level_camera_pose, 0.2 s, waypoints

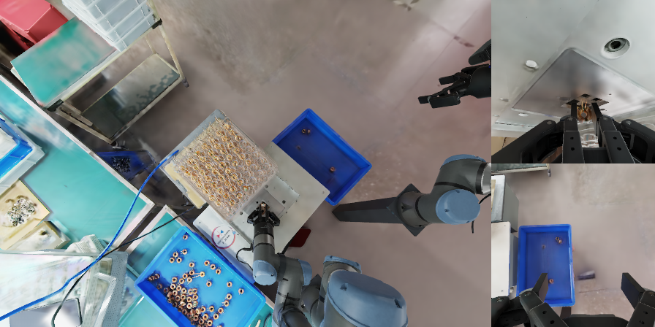R 545 582 361, -28 89 36, 76 -2 65, 88. L 87 985 39, 6 71 70, -100 0 9, 20. Camera 1020, 1 97 23, 100 -1 0
R636646340472589536576498565088 L522746260506571570400500509020

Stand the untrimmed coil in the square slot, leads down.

L522747260506571570400499509003
